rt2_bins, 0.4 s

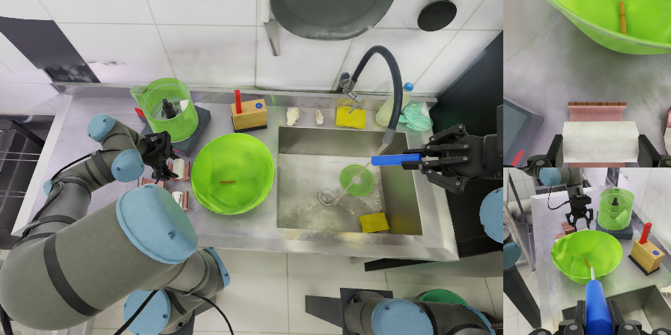R 313 -242 716, 20 76 -62, 96 -26 0, 22. L 436 342 311, 3 -42 -91, -99 -10 1, 65. Camera 62 56 1223, 39 2 -92, 6 -100 0

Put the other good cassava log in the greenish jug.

0 128 134 121 128 128 128 255 126 115 205 125 167 175 183
